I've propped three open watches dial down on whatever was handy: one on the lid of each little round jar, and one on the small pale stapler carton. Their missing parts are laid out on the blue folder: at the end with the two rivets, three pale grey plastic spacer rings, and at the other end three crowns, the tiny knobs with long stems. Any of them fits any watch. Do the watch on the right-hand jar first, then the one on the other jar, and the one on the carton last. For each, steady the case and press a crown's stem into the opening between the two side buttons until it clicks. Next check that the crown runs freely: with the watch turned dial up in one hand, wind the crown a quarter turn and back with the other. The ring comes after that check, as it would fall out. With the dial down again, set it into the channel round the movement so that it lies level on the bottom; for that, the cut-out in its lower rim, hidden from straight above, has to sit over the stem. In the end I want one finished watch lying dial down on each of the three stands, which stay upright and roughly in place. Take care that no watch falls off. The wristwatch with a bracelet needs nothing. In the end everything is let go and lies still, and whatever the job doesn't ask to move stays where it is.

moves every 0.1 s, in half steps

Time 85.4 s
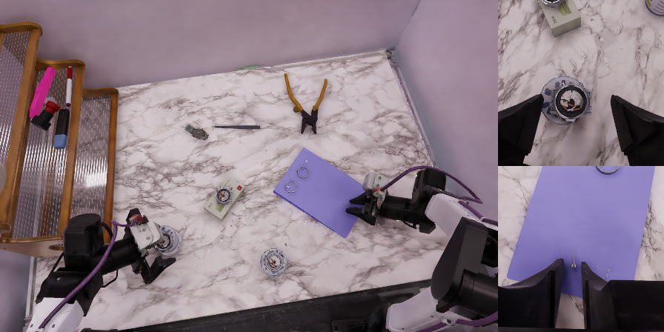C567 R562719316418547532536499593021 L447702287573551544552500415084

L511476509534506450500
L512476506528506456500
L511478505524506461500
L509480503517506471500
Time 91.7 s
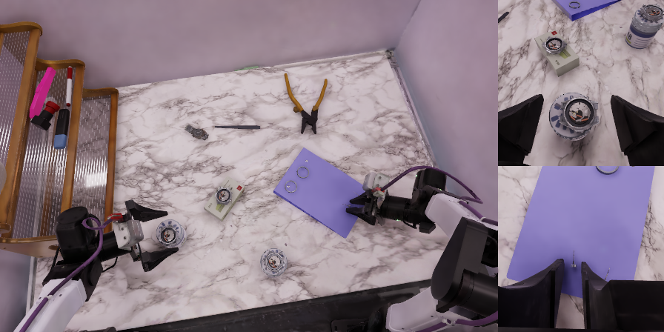C567 R562719316418547532536499593021 L450697293590522537537502407084

L502502496
hold
hold
hold
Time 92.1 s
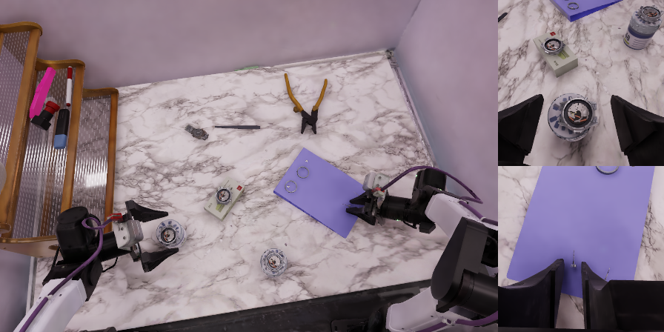C567 R562719316418547532536499593021 L450697293591521536537501407084

hold
hold
hold
L499504498
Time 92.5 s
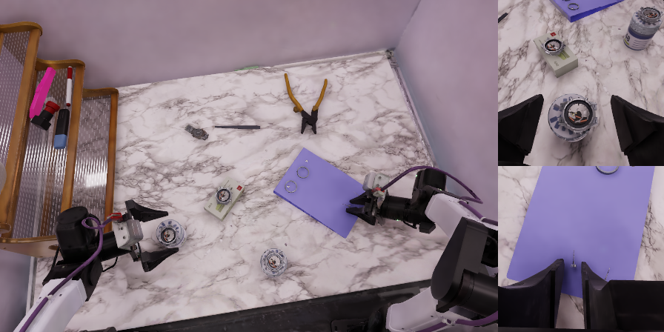C567 R562719316418547532536499593021 L450697293591521536537501407084

L499504498
L499504498
L499504498
hold
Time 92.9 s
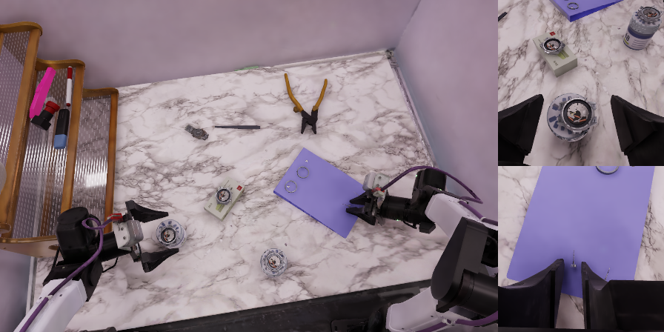C567 R562719316418547532536499593021 L451697293591521536537500407084

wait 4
L498502501
L498506501
L498510501
L498514501
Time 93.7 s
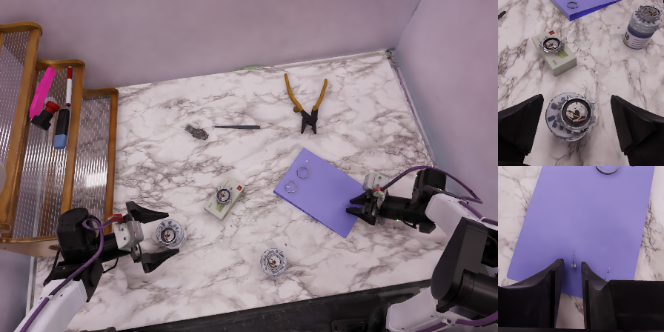C567 R562719316418547532536499593021 L451698292591521536537500407084

L499516503
L498516504
L498514504
L498510504
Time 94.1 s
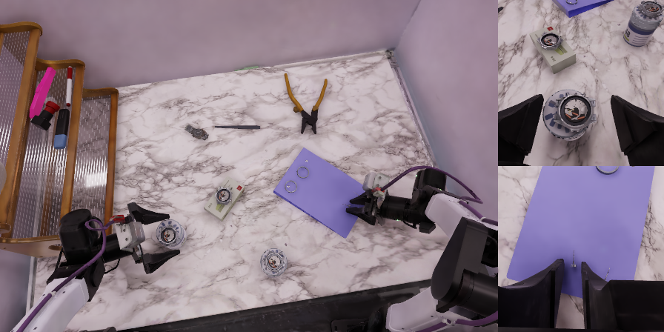C567 R562719316418547532536499593021 L451700292591521536537499407084

L498508504
L498504504
L498504504
L498502504
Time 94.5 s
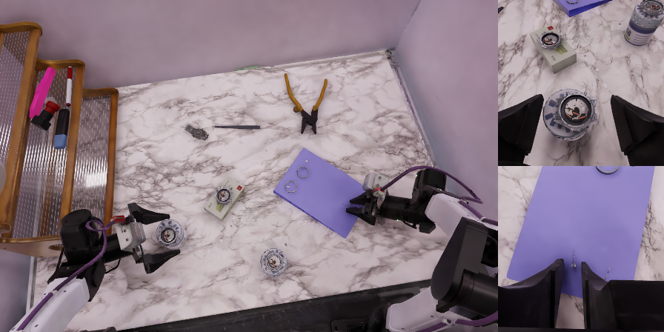C567 R562719316418547532536499593021 L451701292591521536537500407084

L499502503
hold
hold
hold
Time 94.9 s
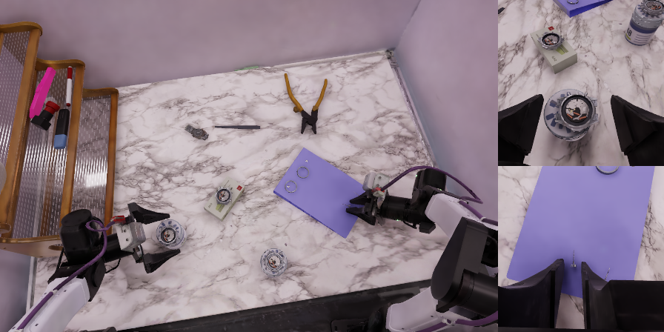C567 R562719316418547532536499593021 L451701293591521536537501407084

R500500500500500500480 L498502501498500501460
R500500500500500500480 L498502501498500501460
R500500500500500500488 L500502500498500501460
L500500500498500501460
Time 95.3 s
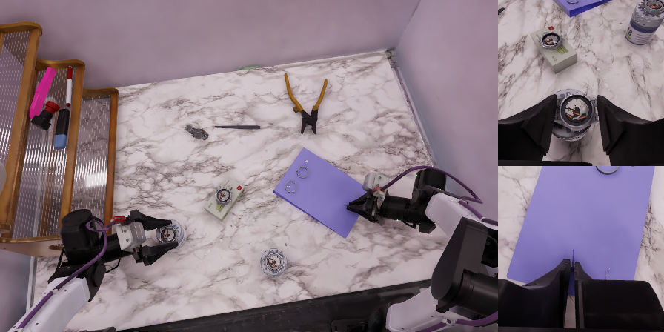C567 R562719316418547532536499593005 L451701293591521536537501407049

L500500500498500501460
L500500500498500501460
R500498500 L500492500
R500494500 L498486501
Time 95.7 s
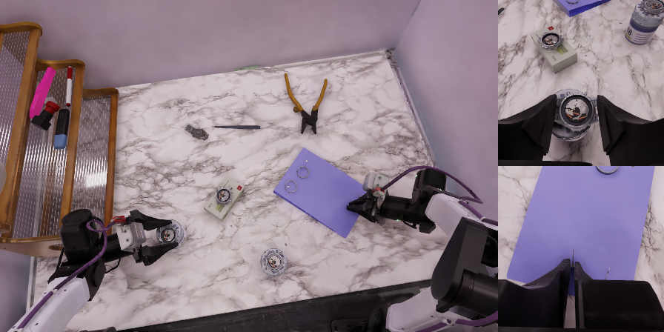C567 R562719316418547532536499593005 L451701293591521536537501407049

R500484500 L500464500
R498476501502500499496 L499444503
R496464498508500497496 L518434512503504501490
R495454496512500496496 L535432519506508501490
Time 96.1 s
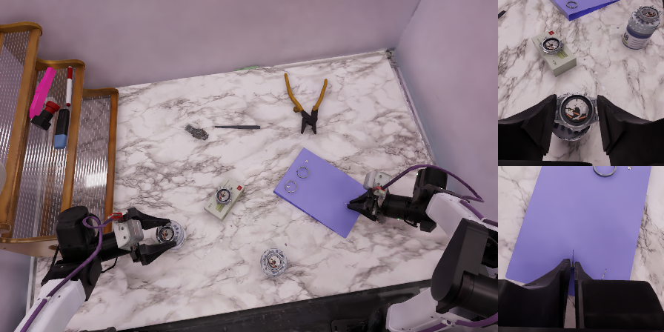C567 R562717317418547533536496593005 L452695293591522535536500407049

R492452496518500495496 L563456524503514501490
R489460491518500495496 L577472530501516497490
R485472486515498497496 L583480540503516498490
R484480484516500499496 L583476550508514497490
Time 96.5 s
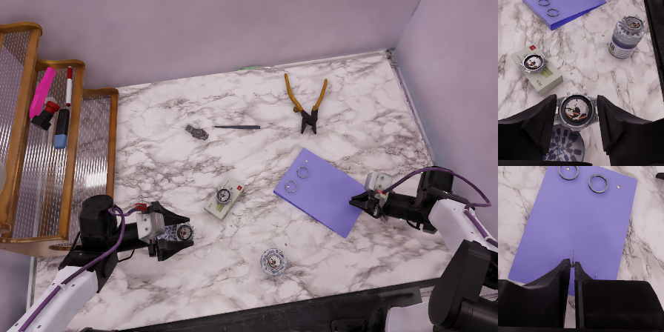C567 R561711317420547537535487593005 L462695293594525524526495404049

R488480489518500497496 L586466557514514495490
R487478492522500497496 L589460558515514494490
R488480496519500499496 L570462552515508494490
R488480496519500499496 L569466547515510494490
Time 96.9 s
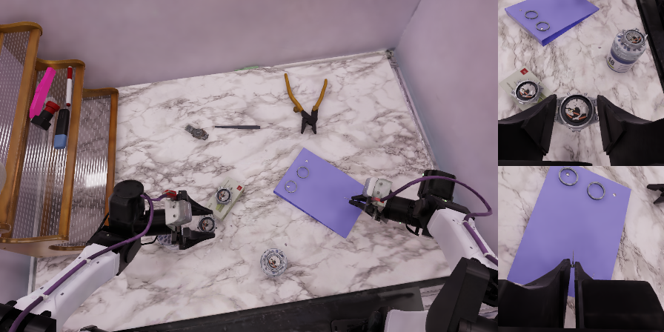C567 R561708316421546541534477591005 L476696298596525514516495401049

R488480496519500499496 L575466548515510494490
R487478495522498500496 L589466551514516493490
R488478496520498501496 L576468543514512493490
R488478496520498501496 L574468541513512491490
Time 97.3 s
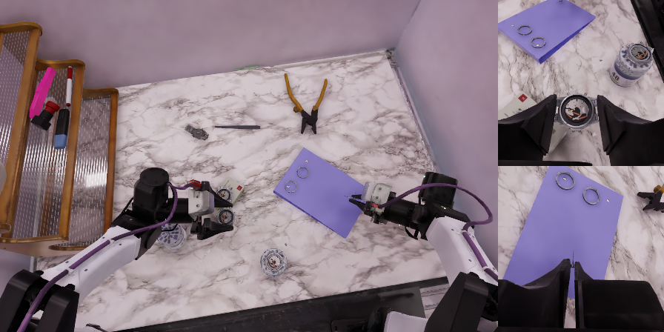C567 R560706317422545544533469589005 L486696302597525506508496400049

R484478494522498500496 L577468541512512492490
R483474493524498500496 L592466546512516492490
R484476494521498502496 L578468539512514492490
R486476497521498502496 L574472534510514493490
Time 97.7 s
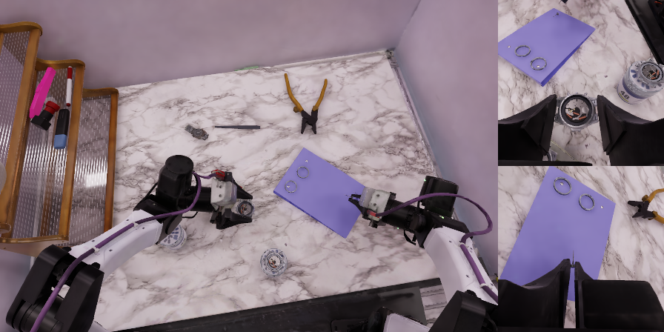C567 R559702316423542548531459586005 L499695306597524498499498400049

R486478497521498502496 L576474533508514494490
R484476494523498501496 L590476535507518495490
R484478494520498501496 L573478525505516494490
R485474496522498500496 L571482522504516495490
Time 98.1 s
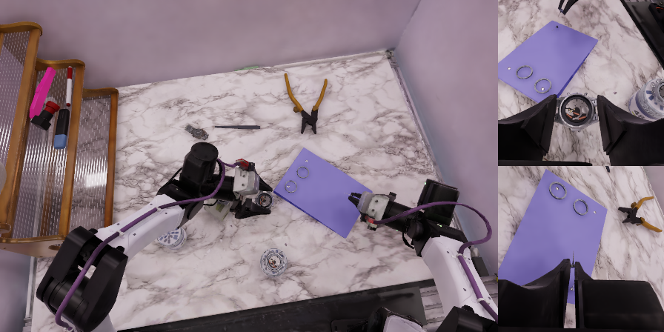C567 R558700316424539552530451582005 L510695311597524492492499400049

R485476496523496501496 L574482522504518495490
R485478496523496501496 L584478527505520494490
R482478498523496501496 L594478523505524494490
R477478499522496500496 L592480514503526493490
